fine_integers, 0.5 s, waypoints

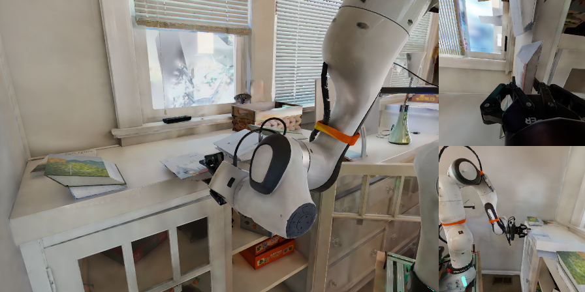R 542 32 19, 91 -41 -6, -8 -4 -100, 48. Camera 127 547 277, 55 -79 -27, -82 -57 -3
54179,3207,1872,-10747,15412,-15252,4825

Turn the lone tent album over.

55764,2966,1163,-10678,15370,-15250,901
